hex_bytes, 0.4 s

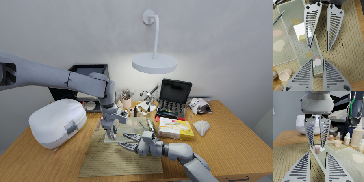R -76 597 381, -90 24 37, 38 0 92, 50. L -131 586 400, 0 100 0, -25 0 -97, 33. Base. Camera 637, 1 56 83, 100 -1 0

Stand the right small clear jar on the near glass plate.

80080080080080080096C7EA7E6805800800800E4B800800800
